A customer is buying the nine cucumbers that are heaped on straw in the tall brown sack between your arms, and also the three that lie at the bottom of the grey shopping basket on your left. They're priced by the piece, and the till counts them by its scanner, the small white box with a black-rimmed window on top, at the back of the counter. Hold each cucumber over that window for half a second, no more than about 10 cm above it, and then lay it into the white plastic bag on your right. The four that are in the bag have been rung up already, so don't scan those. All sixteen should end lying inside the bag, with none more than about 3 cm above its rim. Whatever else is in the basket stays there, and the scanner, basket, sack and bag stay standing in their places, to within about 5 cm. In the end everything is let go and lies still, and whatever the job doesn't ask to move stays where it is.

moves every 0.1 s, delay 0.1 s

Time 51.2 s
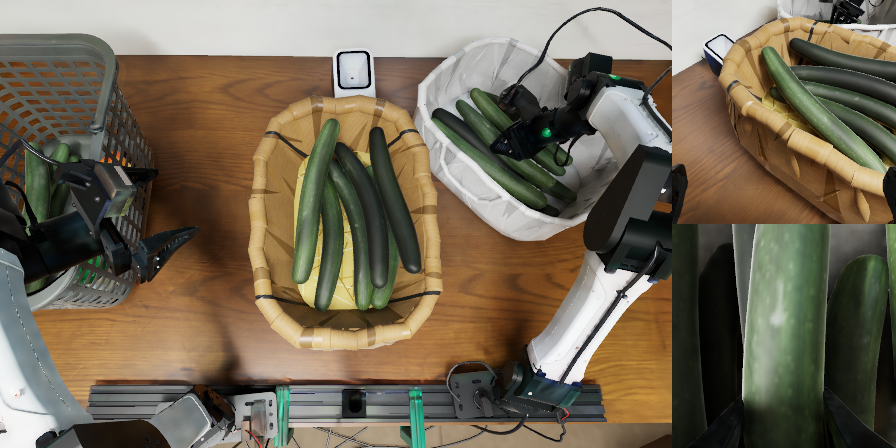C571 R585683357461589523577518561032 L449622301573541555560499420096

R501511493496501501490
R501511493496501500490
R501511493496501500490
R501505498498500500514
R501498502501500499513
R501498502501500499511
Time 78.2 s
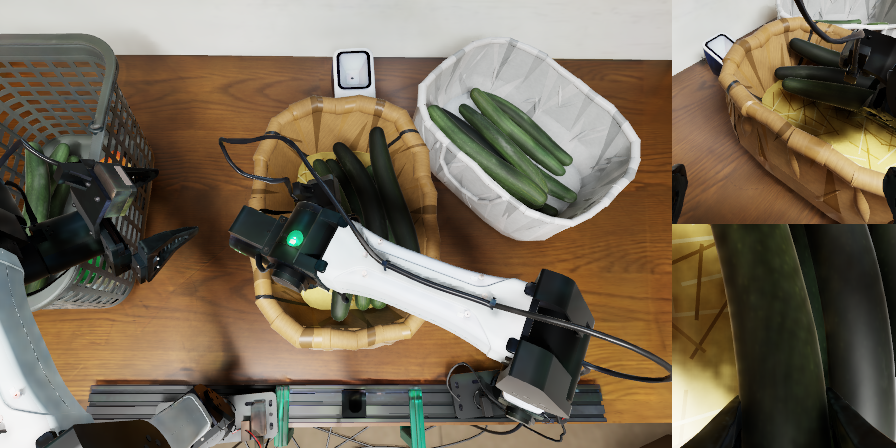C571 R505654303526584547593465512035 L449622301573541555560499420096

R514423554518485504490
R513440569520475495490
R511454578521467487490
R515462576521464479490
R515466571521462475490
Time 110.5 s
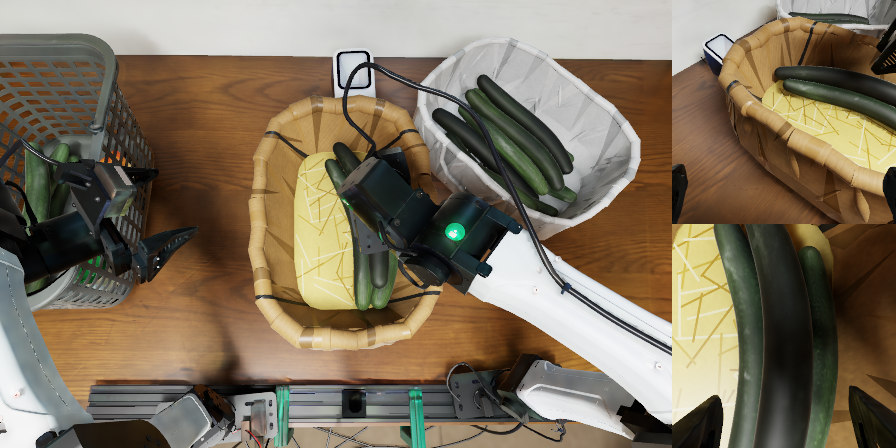C571 R518647307491586551598499520057 L449622301573541555560499420096

R499528513500504500500
R501526511498503498500
R502523510497503498500
R501519512498502499500
R501519512
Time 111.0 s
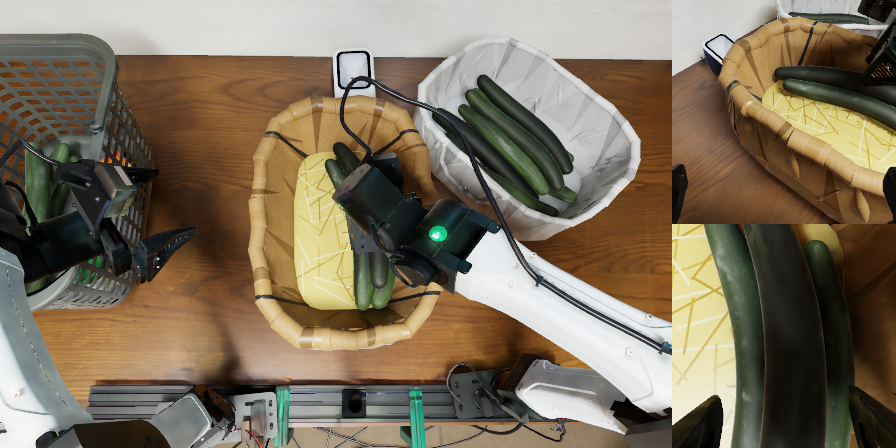C571 R516653310490585552598500518057 L449622301573541555560499420096

R501520511498501498500
R501517508498501498500
R502516508498500498500
R502516508
R502517509498500498500
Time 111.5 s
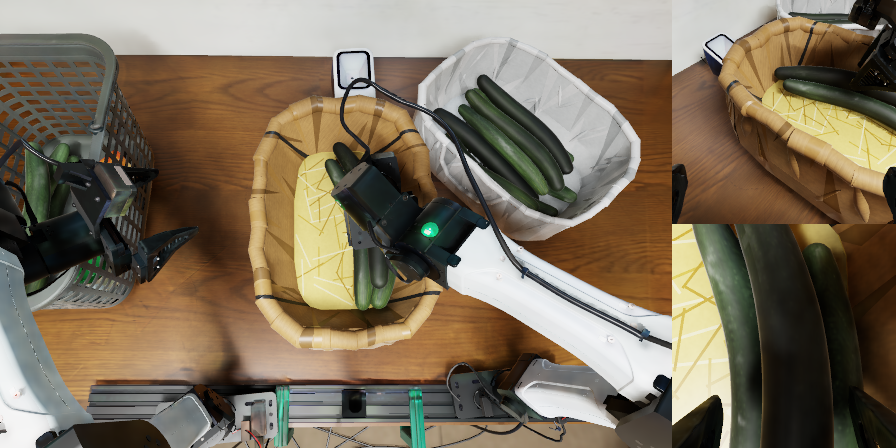C571 R516657312491585553599501517057 L449622301573541555560499420096

R501518508497500497500
R501517509497500498500
R501515508
R502512506
R502511504497499498500
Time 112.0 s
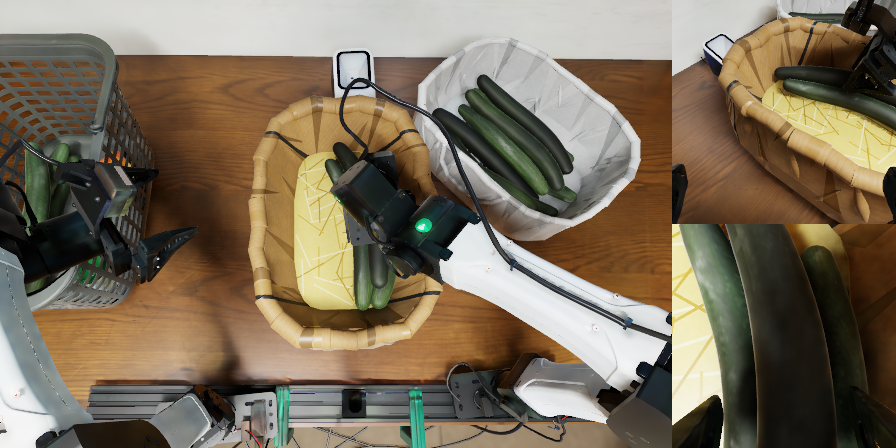C571 R516660314492585553599500516057 L449622301573541555560499420096

R501510504497499498500
R501510504
R501510504
R499506503
R498503502499499500481
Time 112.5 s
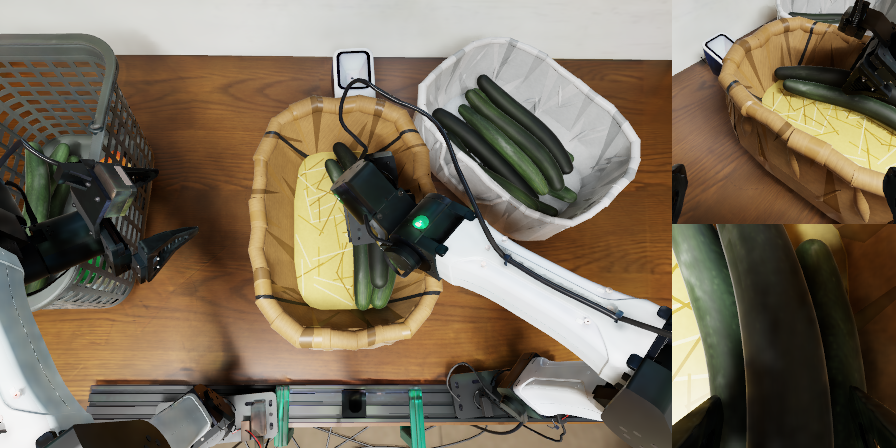C571 R517661315493586551599499516057 L449622301573541555560499420096

R499502501499500500481
R502502502500501499490
R500502500
R500502500
R500502500
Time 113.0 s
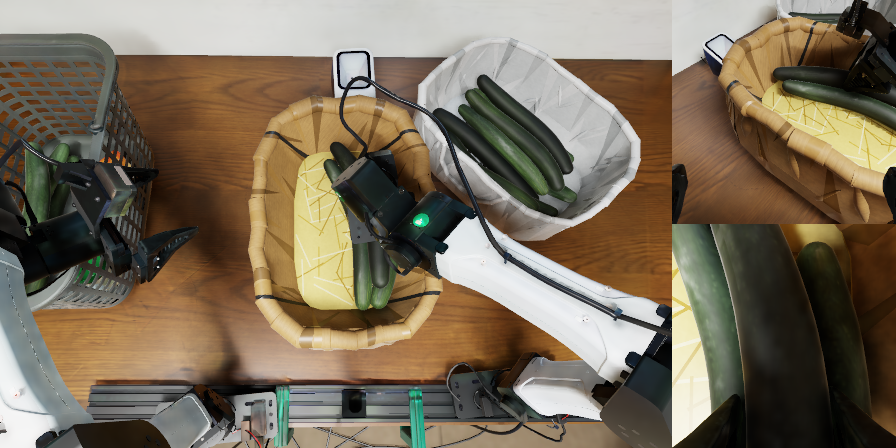C571 R516662315492586551599499517039 L449622301573541555560499420096

R500502500
hold
R500502500500500499461
R500502500500500499461
R499502499499499500466
R499502499499499500466
R499502499499499500466
R499502499
R499502499
R499502499
R499502499
R499502499
R499502499
R499502499
R499502499
R499493499500500500490
R499484499501500501490
R498461500503499501490
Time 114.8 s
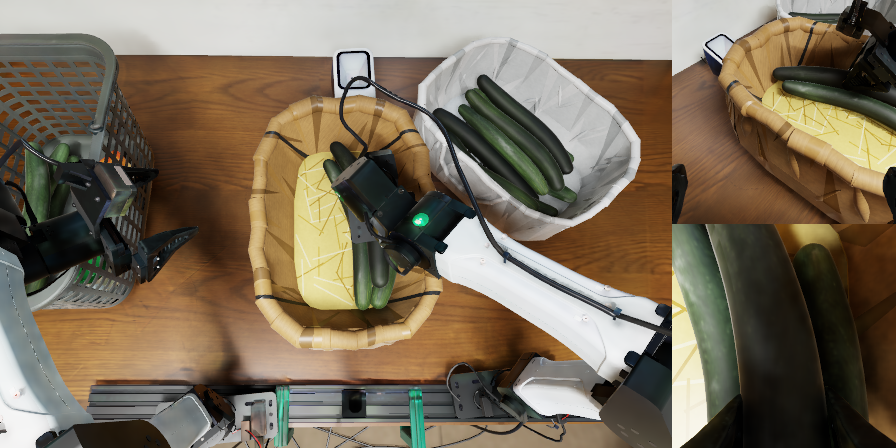C571 R517662315493586551599498516035 L449622301573541555560499420096

R497437501506499502490
R493415513512496504490
R492402523518494505490
R495413541523486499490
R499430556526479493490
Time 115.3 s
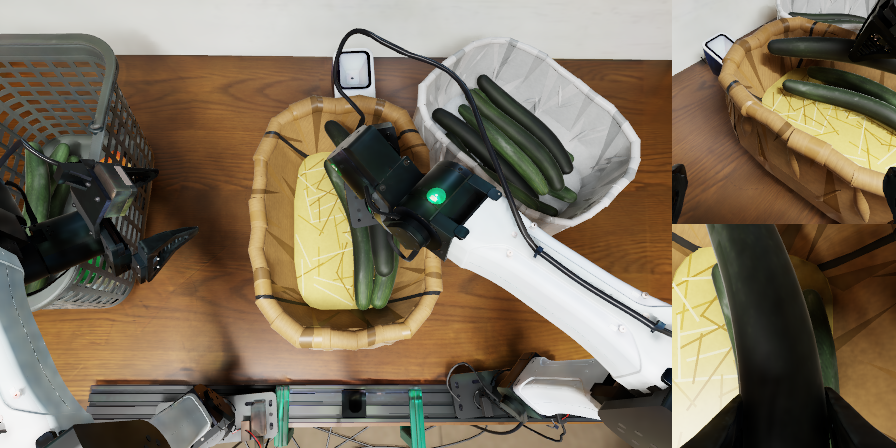C571 R515642318491584554598497521035 L449622301573541555560499420096

R503453567527474487490
R503469569526470482490
R500477565524467479490
R496476562524465479490
R493473561525464480490
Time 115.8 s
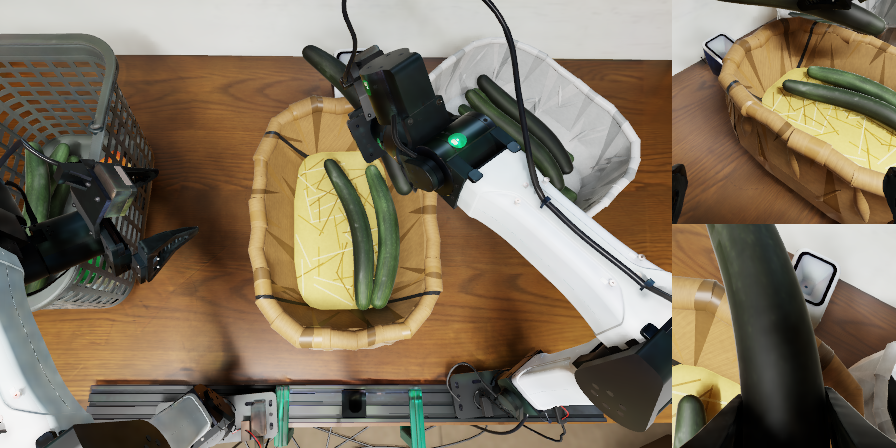C571 R514632347482566573585474545035 L449622301573541555560499420096

R491469561526464481490
R490467560527463481490
R489466561527463482490
R488470562527463483490
R487474563527463484490
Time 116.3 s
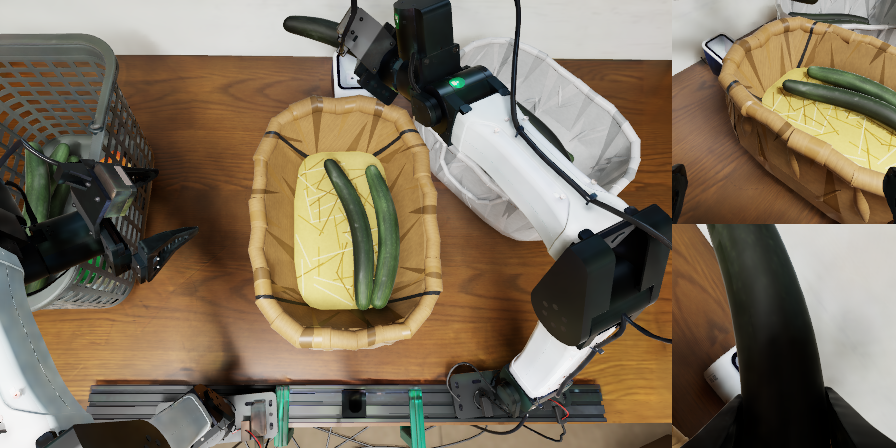C571 R513632379463551577549440563035 L449622301573541555560499420096

R487488553522468487490
R488500543518473490490
R488512529511480494490
R490518521507486497490
R493520516504491500490
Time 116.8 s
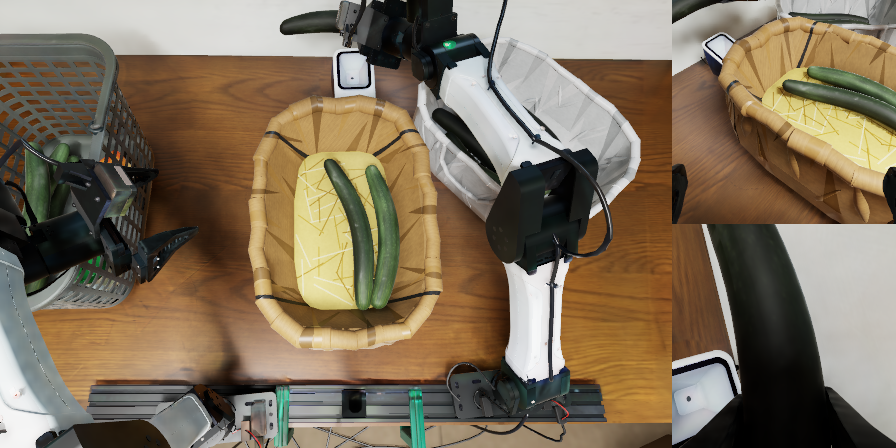C571 R512645397450549571523428566035 L449622301573541555560499420096

R496518515503495502490
R498510514502497503490
R499503513503498503490
R498490511505498503490
R498481509505498504490
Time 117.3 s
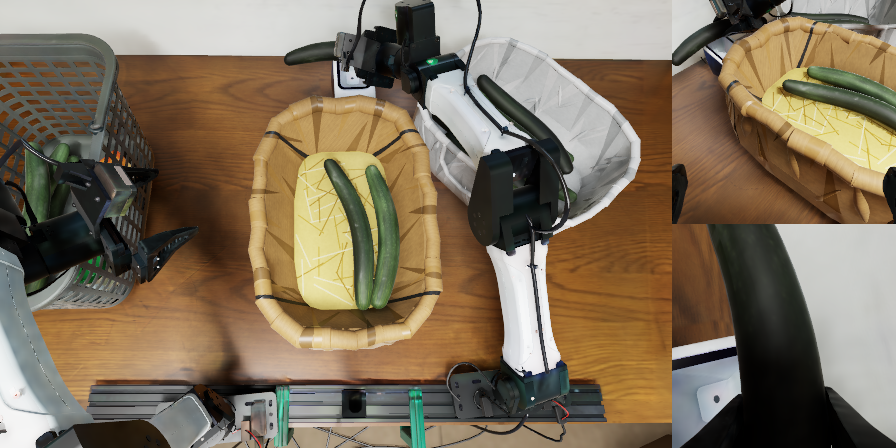C571 R511667401448555565518433572035 L449622301573541555560499420096

R497472508507498504490
R497467507507498504490
R497467506507498504490
R497468506506498504490
R498470505506498504490
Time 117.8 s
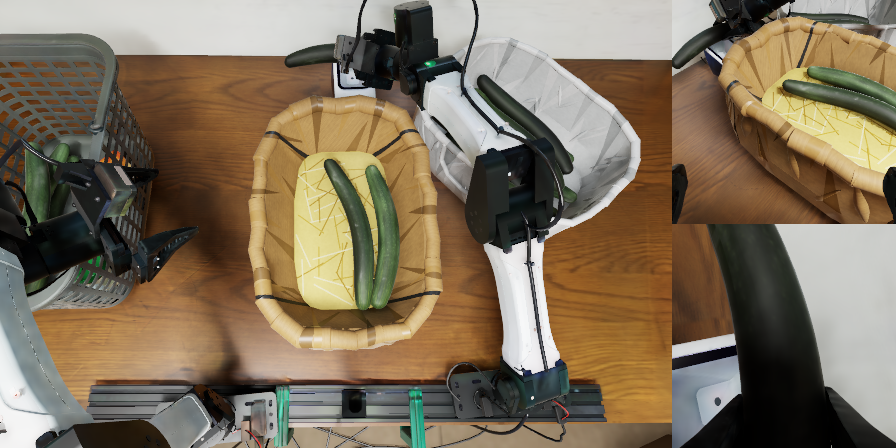C571 R511667402448555566518432571035 L449622301573541555560499420096

R498471505506498503490
R499475503505499503490
R499478502504499502490
R499483500503500501490
R499484500
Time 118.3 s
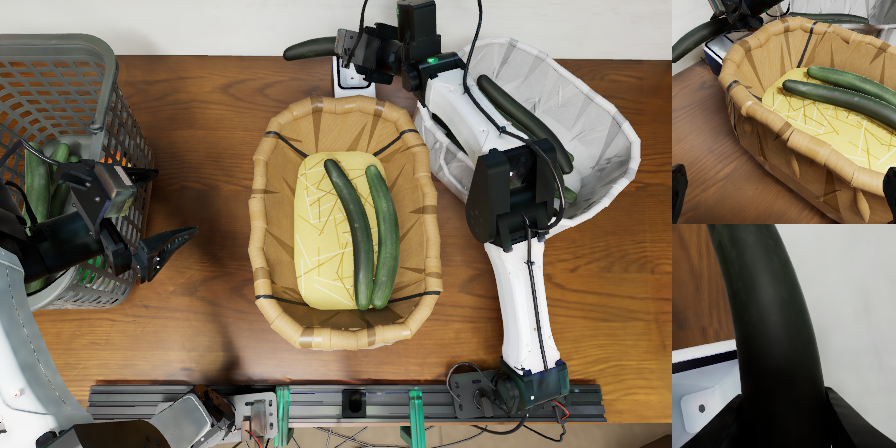C571 R511664403446552566519430569035 L449622301573541555560499420096

R500479499503500501490
R501471498504499501490
R503452495506499502490
R505433492508498502490
R514415485509499503490
R521407479509500503490
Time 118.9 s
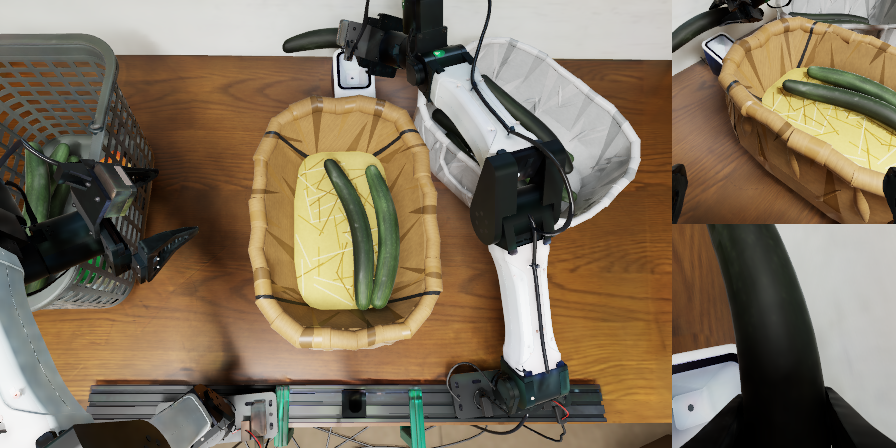C571 R511654402444549567519429568035 L449622301573541555560499420096

R539425468502506504490
R553453458494511505490
R564491454484516507490
R568516454478520508490
R568528454475522509490
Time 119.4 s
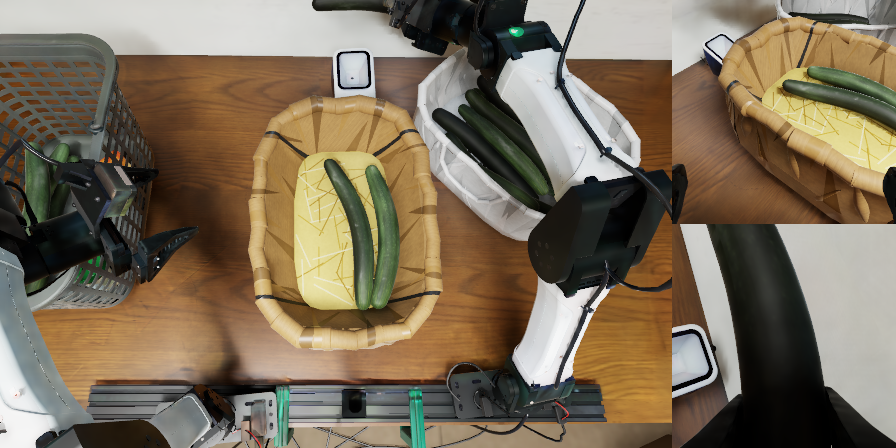C571 R534627388451546574533432565035 L449622301573541555560499420096

R568528453476523509490
R568523453478524509490
R569519453478524508490
R569520452478524508490
R569522453479523508490
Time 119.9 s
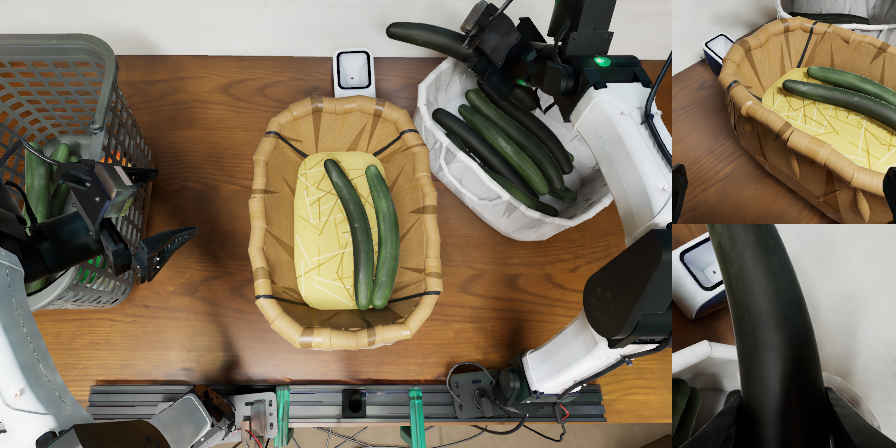C571 R560634371465562570557455569035 L449622301573541555560499420096

R563535454480522507490
R557546456481519507490
R536566465484513506490
R520580473488509505490
R503579481492504504490
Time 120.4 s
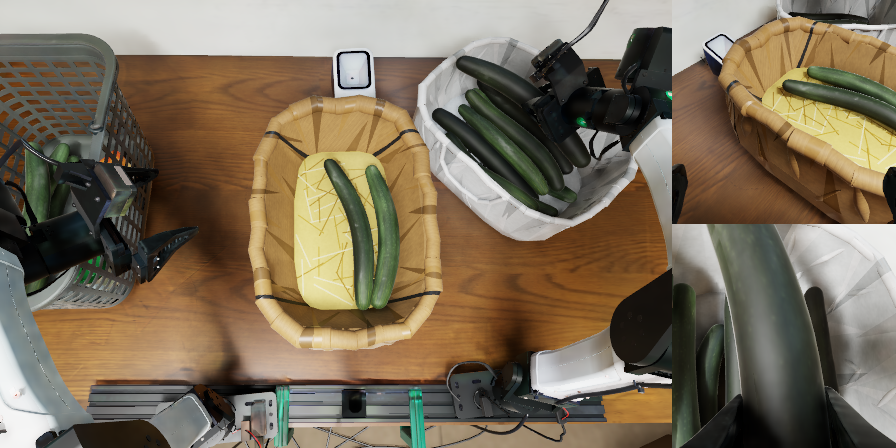C571 R586647357478573565577472558035 L449622301573541555560499420096

R496574484492502503490
R496562487493501503490
R496558488491501503490
R495556487491501503490
R496553488491501503490
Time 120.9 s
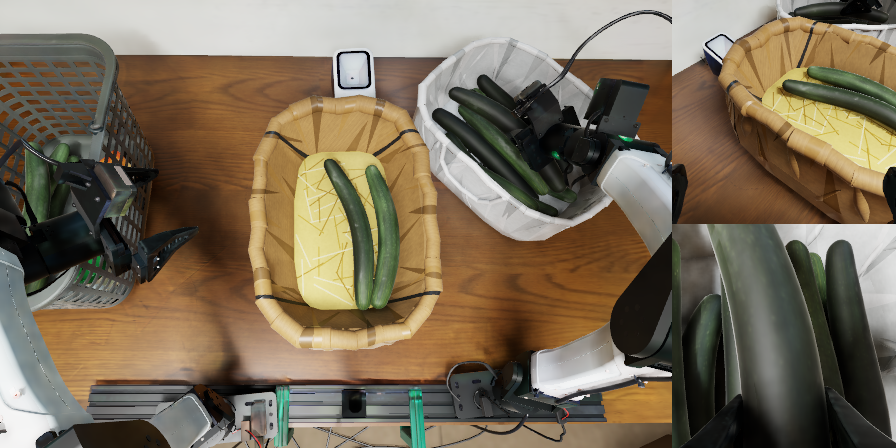C571 R587665355479572566578472556035 L449622301573541555560499420096

R496552487491501503490
R495552487491500503490
R495549486491500502490
R495546485492500502490
R495538485492500502490
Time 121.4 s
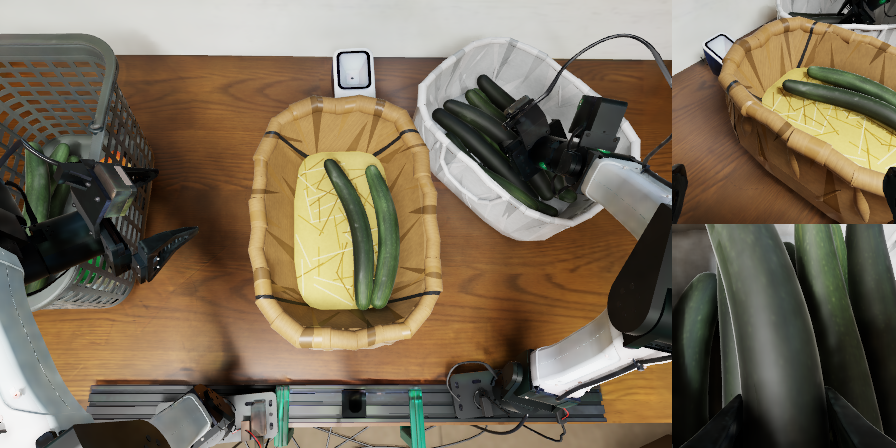C571 R587675356479573565578473556035 L449622301573541555560499420096

R495535485491500502490
R495535484490500503490
R495535484491500503490
R495535484491500503490
R495535484490500503490
R495534484490501502490
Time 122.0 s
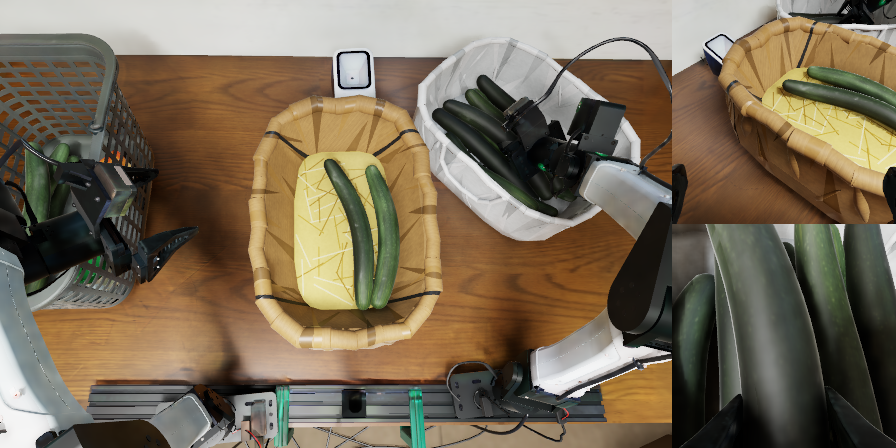C571 R587675356478572566578472556035 L449622301573541555560499420096

R495534484490501502490
R497518492495500501514
R500501500500500500513
R500501500500500500511
R500502499
R500494499
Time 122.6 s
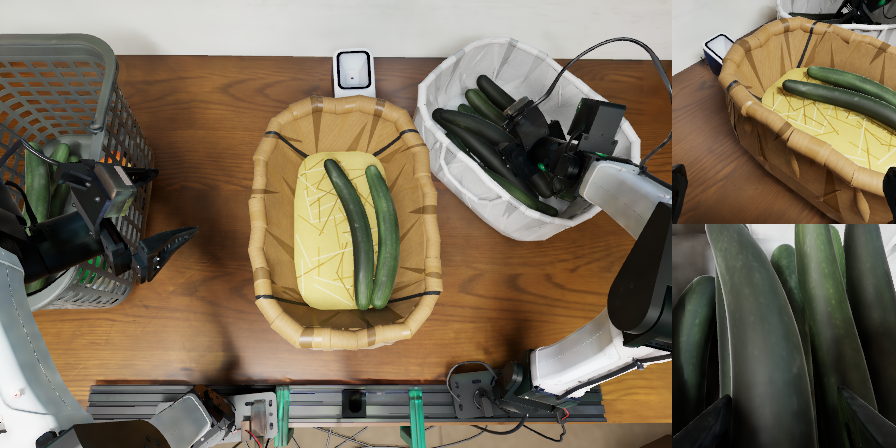C571 R587675356478571567578472556047 L449622301573541555560499420096

R500485499498500500500
R500462499496501501500
R501438501498501500500
R496417501501502499500
R490411497501503498500
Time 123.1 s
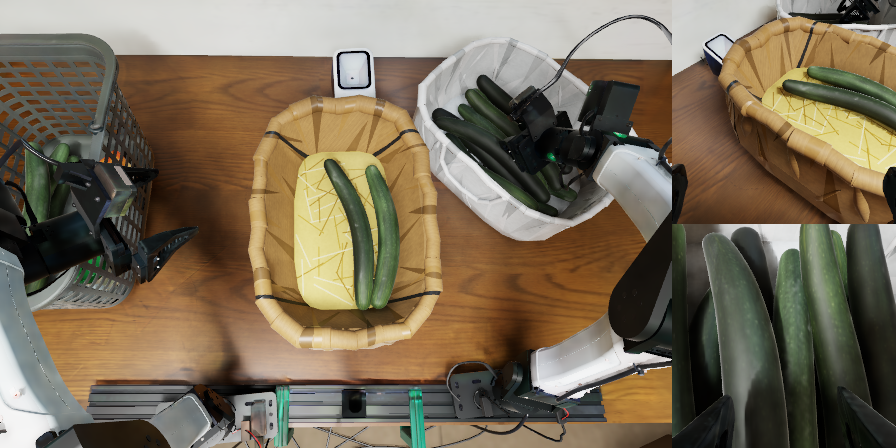C571 R586665355476576560579479558047 L449622301573541555560499420096

R475426483499506498500
R461441474498508496500
R448462463497511496500
R446474459497514495500
R447489453496517495500
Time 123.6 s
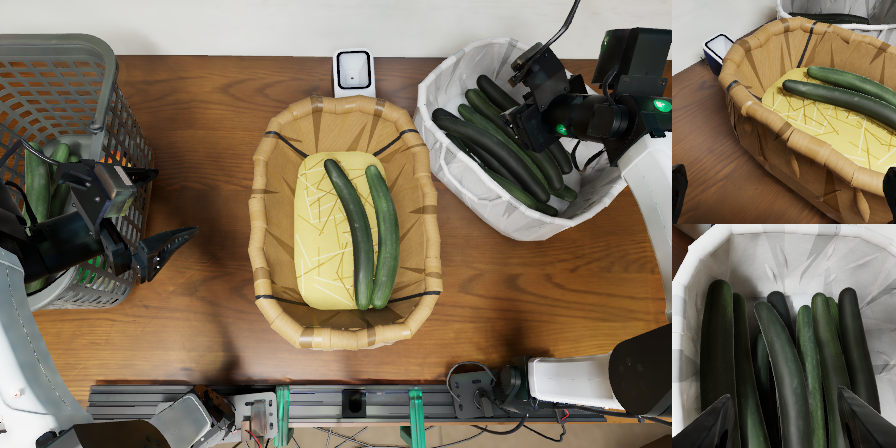C571 R567634345480575563580476555047 L449622301573541555560499420096

R450503449494519495500
R453511450494521494500
R455512451495523494500
R457511452496524493505
R459509454498525493505
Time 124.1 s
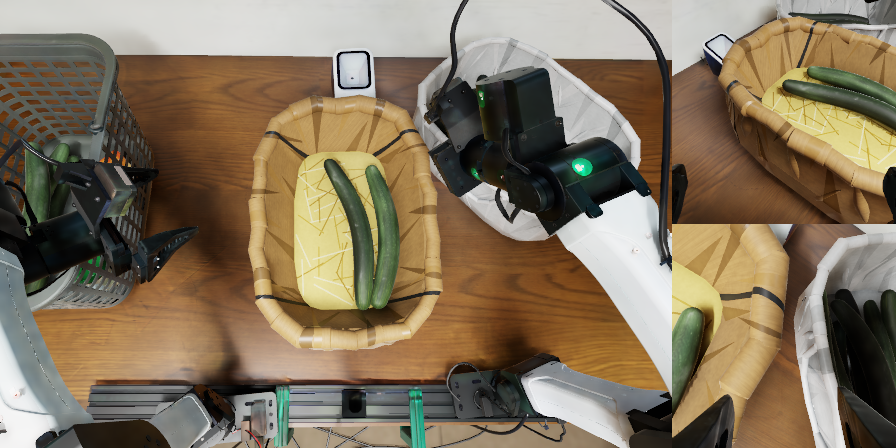C571 R540634326488580559584476550048 L449622301573541555560499420096

R458509459501525493500
R455509465504525494500
R458521469504525494500
R461529473506524495500
R471531480506522497500
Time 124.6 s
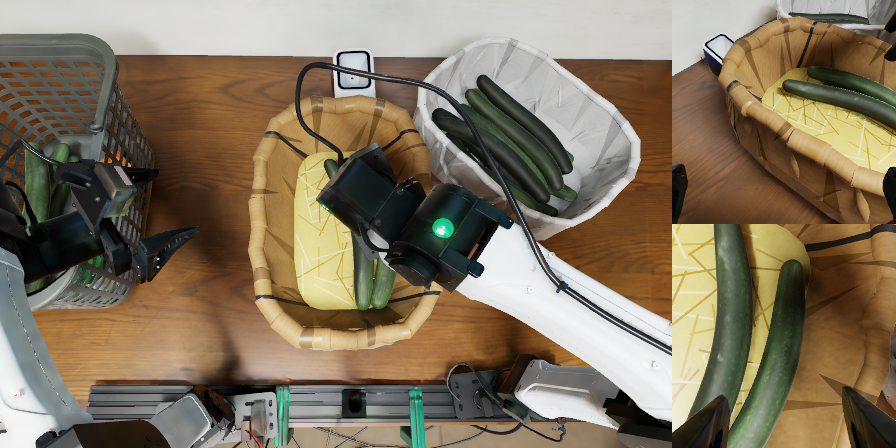C571 R515642304507584553589471534051 L449622301573541555560499420096

R478530485507518497500
R488520493507514498500
R494513496506510497500
R500505500506507497500
R502501502505504496500
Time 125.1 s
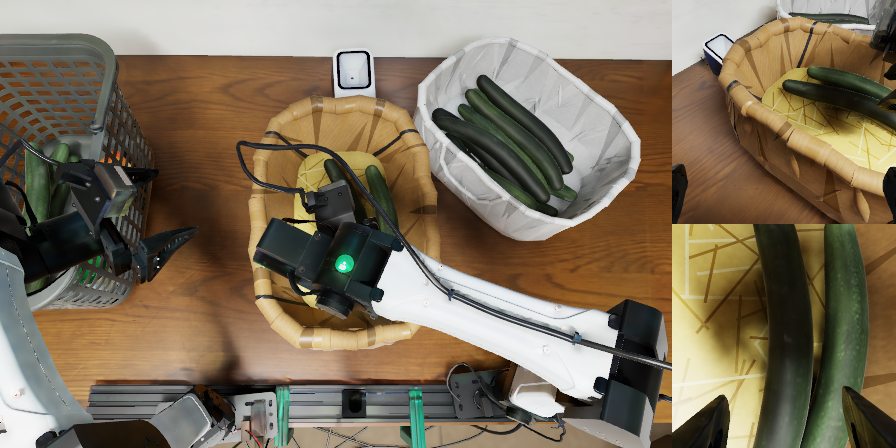C571 R508652299514584553593471521051 L449622301573541555560499420096

R504499502505502495500
R504500502505501494500
R504501502504500494500
R504501502504500494500
R504500502503500495500
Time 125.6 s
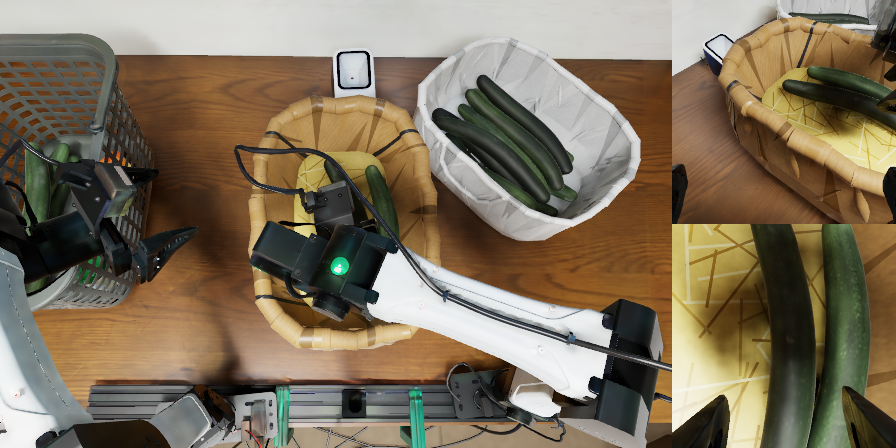C571 R508652299516582554594470518051 L449622301573541555560499420096

R503500502503500496500
R501499502
hold
hold
hold
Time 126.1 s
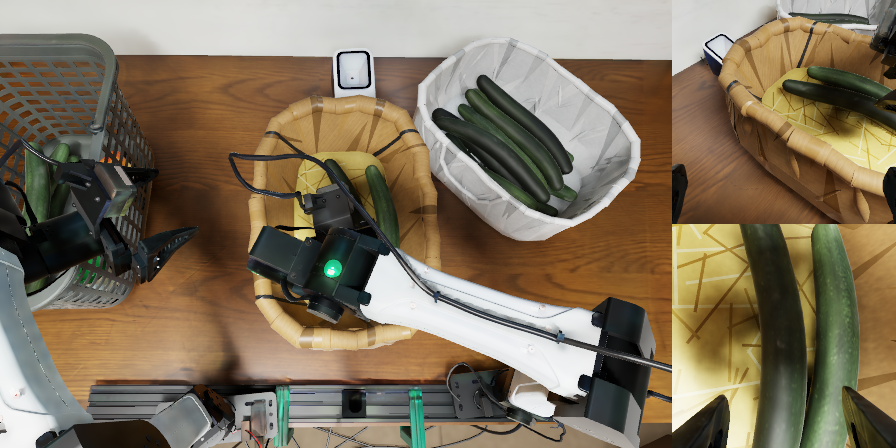C571 R508651299519580557593466517051 L449622301573541555560499420096

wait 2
R501507505
R502514511499498500500
R505524519499497500500
R511532522498496497500
R513528517496497495500
R511525511496497495500
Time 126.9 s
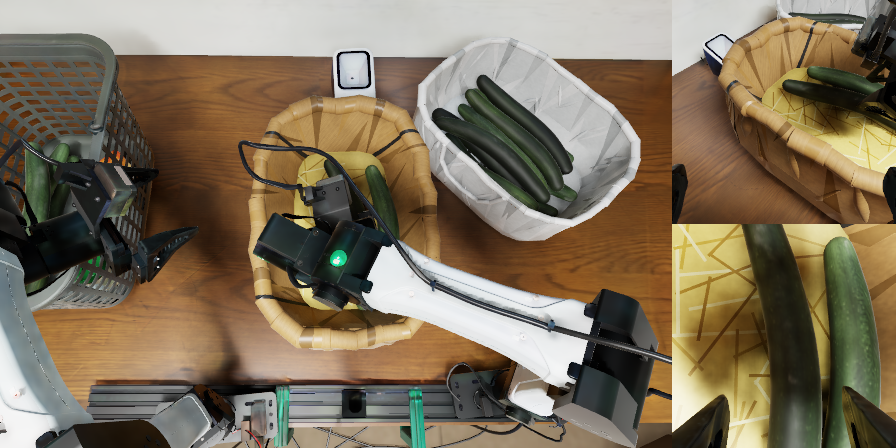C571 R507656305515579559593469517051 L449622301573541555560499420096

R509524509496497497500
R509521505496498497500
R509520505496498497500
R507519505496499498500
R508518503496499498500
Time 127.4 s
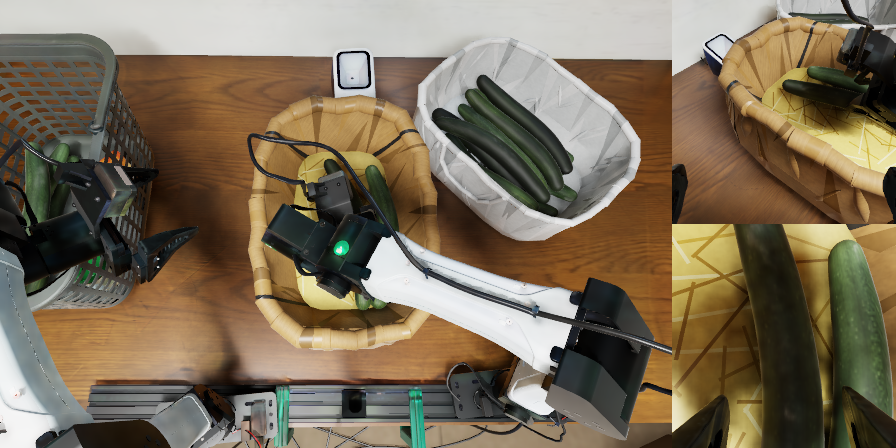C571 R508661309516579560592467519051 L449622301573541555560499420096

R508518503496499498500
R508517503496499499500
R508518504496499499500
R508516502496499499500
R507517502496499498500
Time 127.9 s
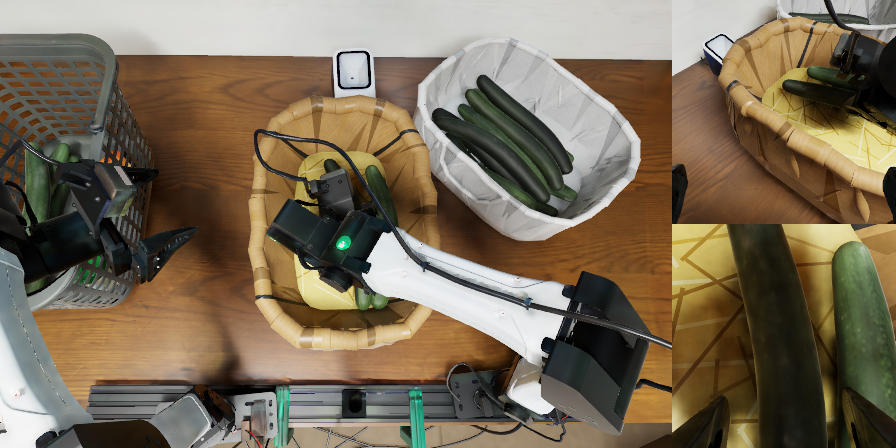C571 R509664311516579559592467519051 L449622301573541555560499420096

R507517502496500499500
R507517502496500499500
R508514501496500499500
R507512500496499499500
R506511499497499499500
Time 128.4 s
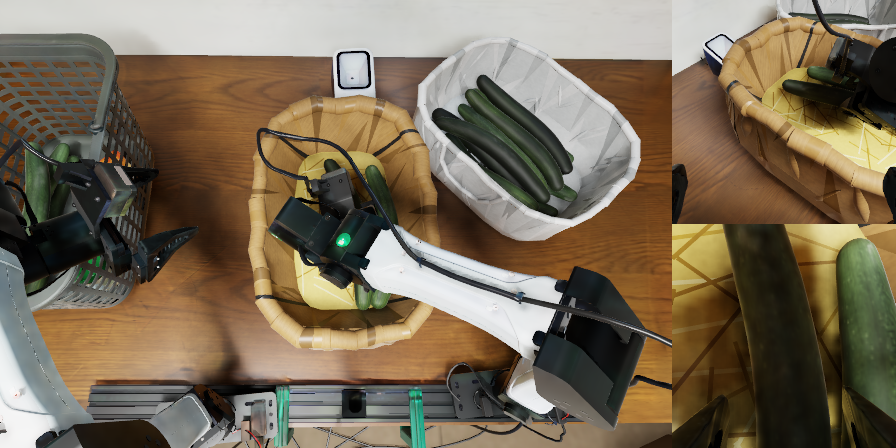C571 R510666312516579559592466519051 L449622301573541555560499420096

R506511499497499499500
R506511498497500499500
R506511499497500499500
R505508499497500499485
R503505499498500500485
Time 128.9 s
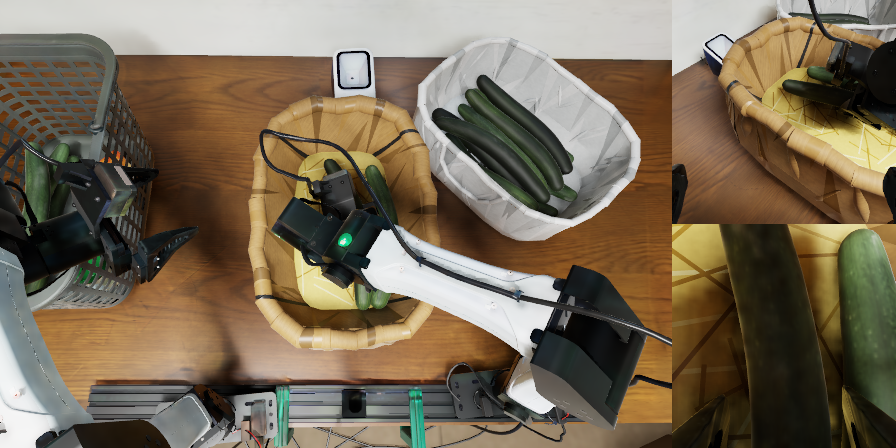C571 R511667312517580558592466520048 L449622301573541555560499420096

R501503499498499500492
hold
hold
hold
hold
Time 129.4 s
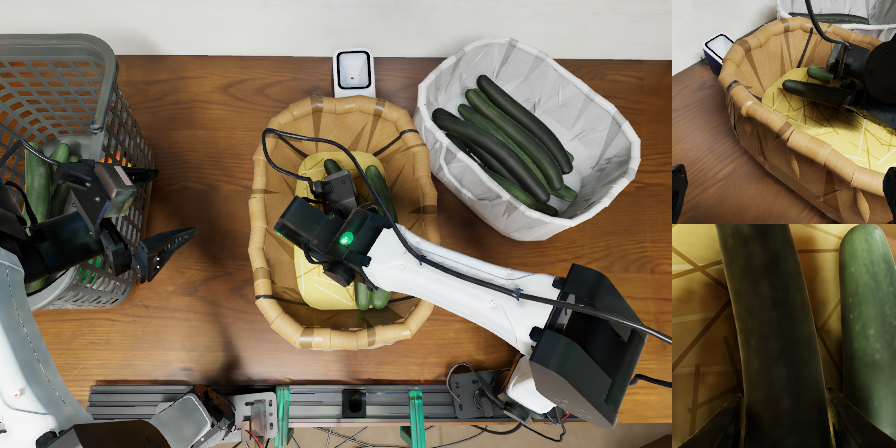C571 R511668312517580557592466521037 L449622301573541555560499420096

hold
R500501499499500500464
R500501499499500500464
R499501499500500501467
R499501499499500501468
R499502498499500501468
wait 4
R499492499
R499482499
R498459500498500500490
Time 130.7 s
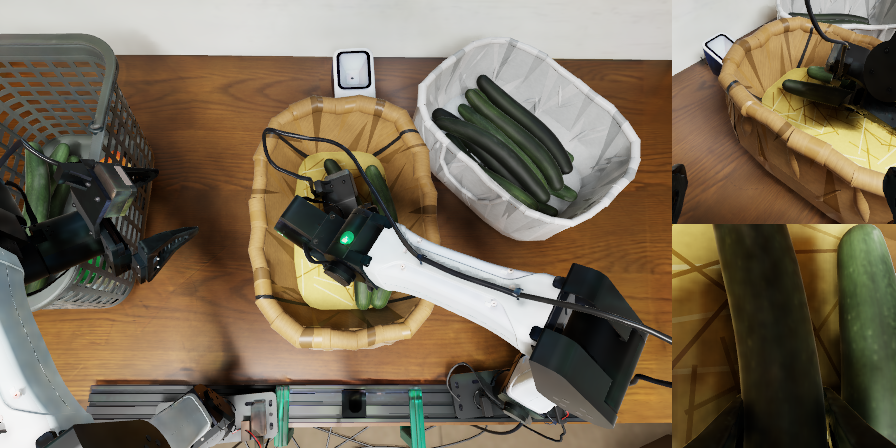C571 R512668312517581556591466521033 L449622301573541555560499420096

R495436501498500501490
R488416508501498504490
R486406516505497505490
R490415537510488501490
R494431555515480496490
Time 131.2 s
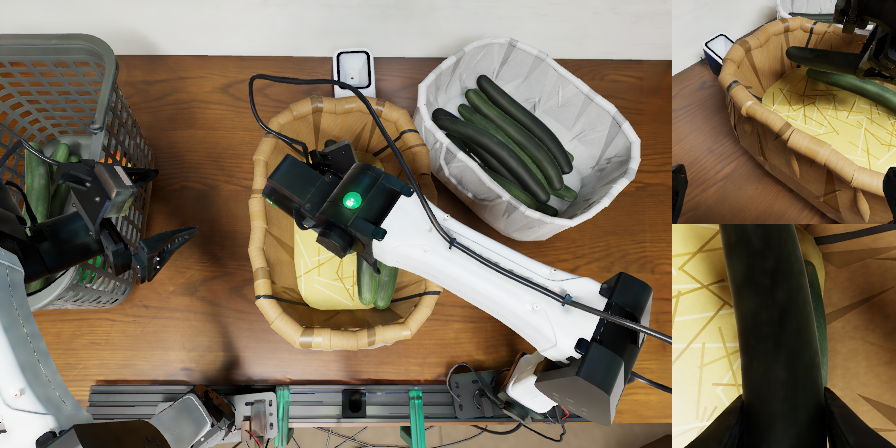C571 R511644313517585550590466526033 L449622301573541555560499420096

R500454569518472489490
R503467575521467485490
R506474574522464480490
R510481567520463476490
R507480563519462476490
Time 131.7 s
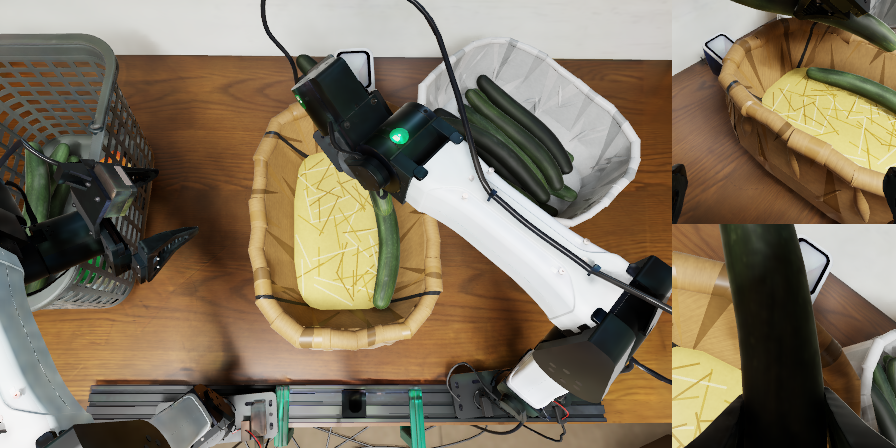C571 R508631347497566575575452546033 L449622301573541555560499420096

R503480563519461477490
R499485563519461478490
R495489564519460478490
R491487566520460481490
R487478569522459485490
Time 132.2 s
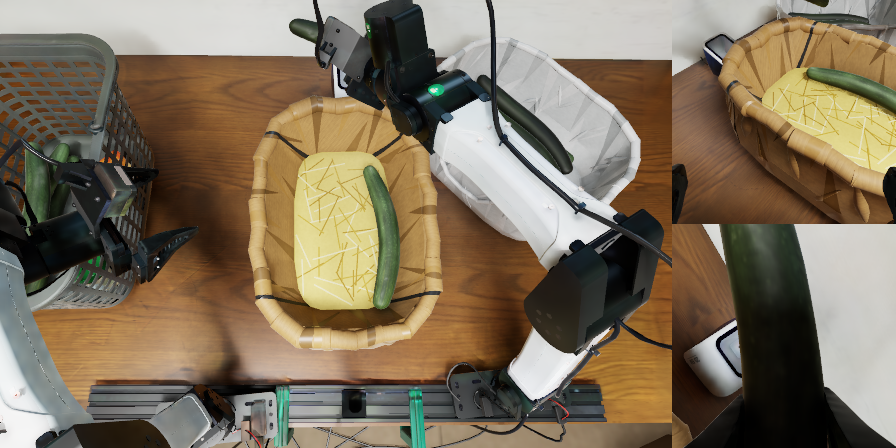C571 R512631373477554581542430558033 L449622301573541555560499420096

R485485560519465489490
R483495551516470492490
R481512535510479495490
R482522525506485498490
R486526519503492500490
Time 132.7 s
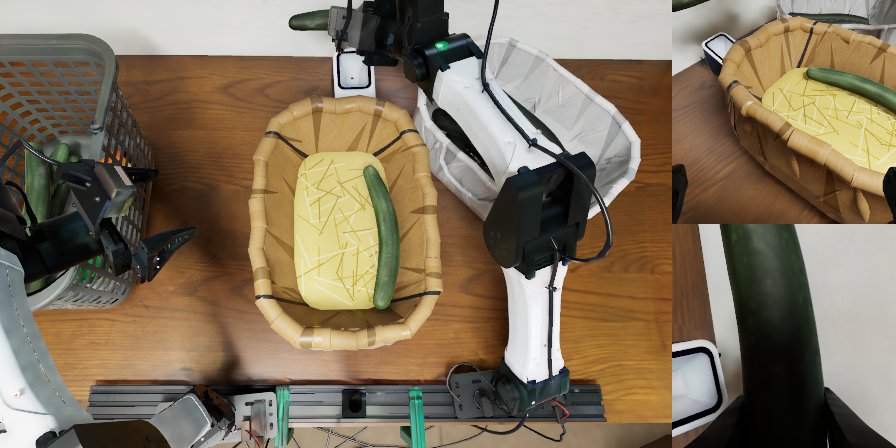C571 R510643397455549575512420559033 L449622301573541555560499420096

R489524519503496501490
R493515518503499502490
R494507517503500502490
R496494514505500502490
R496484512506500503490
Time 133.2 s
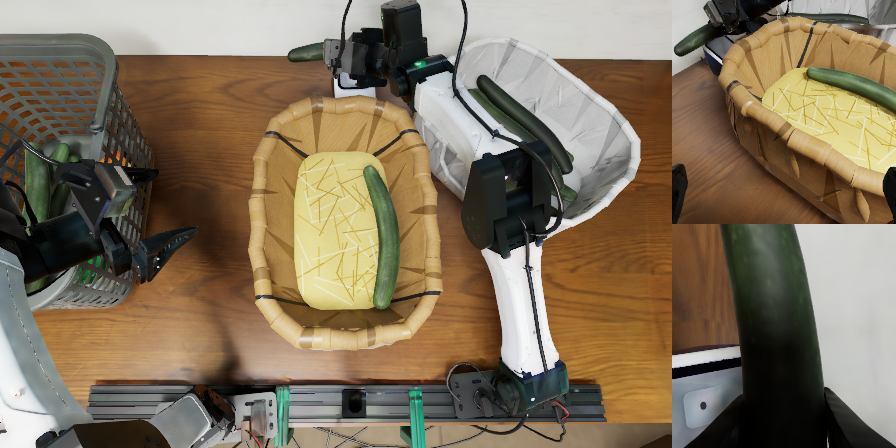C571 R508664401453555569507424565033 L449622301573541555560499420096

R496476510507500503490
R496472509507500503490
R496471509507501503490
R496472508506501503490
R496472508506501502490
